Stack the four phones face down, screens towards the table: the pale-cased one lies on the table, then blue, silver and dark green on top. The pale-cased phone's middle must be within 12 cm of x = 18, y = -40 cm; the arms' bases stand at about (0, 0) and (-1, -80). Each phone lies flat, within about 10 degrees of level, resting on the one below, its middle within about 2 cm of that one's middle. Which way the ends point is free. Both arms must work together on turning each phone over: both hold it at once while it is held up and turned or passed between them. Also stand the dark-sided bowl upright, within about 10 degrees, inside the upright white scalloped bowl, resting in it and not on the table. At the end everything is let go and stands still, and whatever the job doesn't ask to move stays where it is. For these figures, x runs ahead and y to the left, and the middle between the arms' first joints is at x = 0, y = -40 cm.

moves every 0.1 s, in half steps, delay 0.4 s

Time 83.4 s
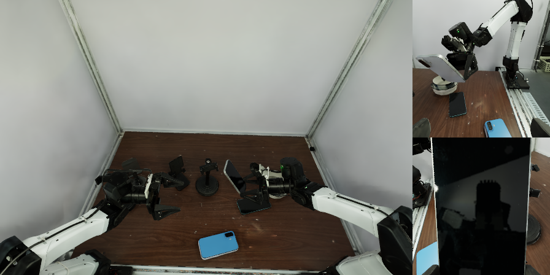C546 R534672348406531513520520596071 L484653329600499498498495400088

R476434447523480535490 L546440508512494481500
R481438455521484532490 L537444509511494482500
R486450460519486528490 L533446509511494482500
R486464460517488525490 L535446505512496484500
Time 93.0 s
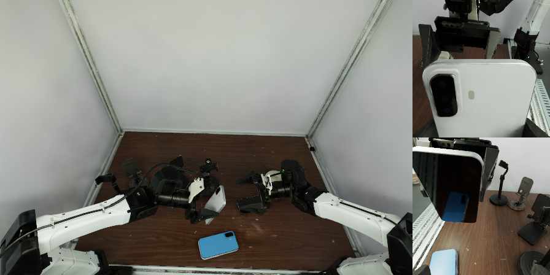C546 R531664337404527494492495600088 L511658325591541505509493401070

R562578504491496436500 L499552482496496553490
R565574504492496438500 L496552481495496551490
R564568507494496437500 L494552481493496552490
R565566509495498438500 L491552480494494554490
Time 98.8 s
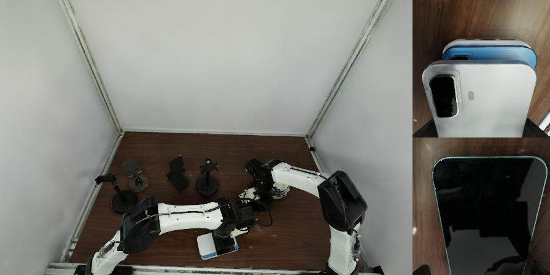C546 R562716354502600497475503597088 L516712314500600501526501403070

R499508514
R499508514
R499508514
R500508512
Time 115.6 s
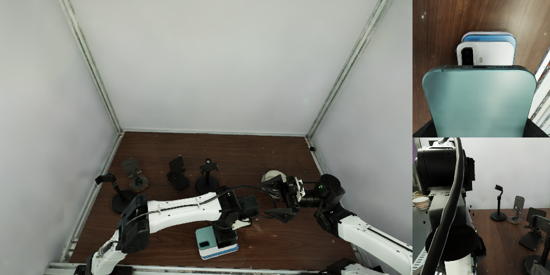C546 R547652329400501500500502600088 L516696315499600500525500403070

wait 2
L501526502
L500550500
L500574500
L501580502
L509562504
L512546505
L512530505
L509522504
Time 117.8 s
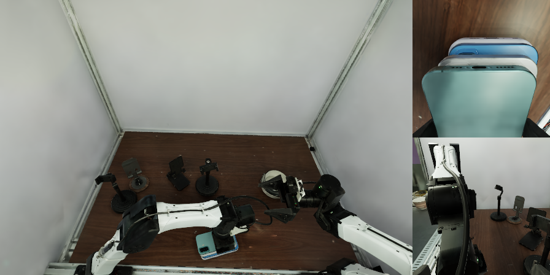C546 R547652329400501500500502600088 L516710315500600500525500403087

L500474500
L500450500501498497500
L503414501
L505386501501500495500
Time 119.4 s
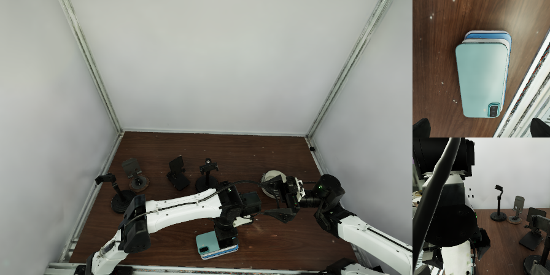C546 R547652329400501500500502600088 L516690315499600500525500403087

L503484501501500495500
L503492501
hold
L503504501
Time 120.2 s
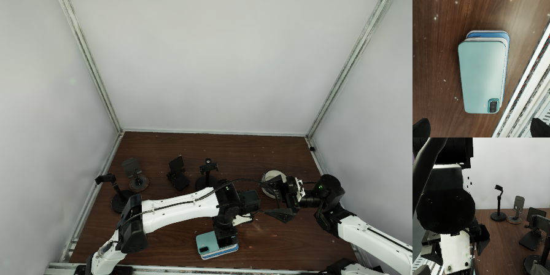C546 R547652329400501500500502600088 L516687315501600501525501403087

L503504501
L503504501
L503504501
L503504501
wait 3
L500504500
L500504500
L500506500
L500504500
L500504500
L500506500
L497506499
L497506499
L497506499
L497506499
L497504499
hold
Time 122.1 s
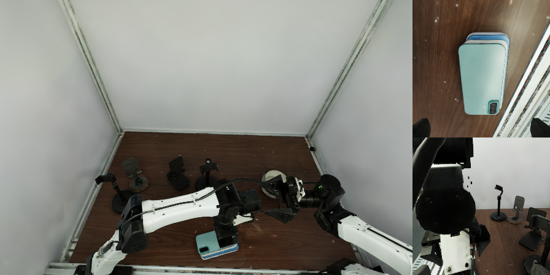C546 R547652329400501500500502600088 L516687315501600501525501403088

done
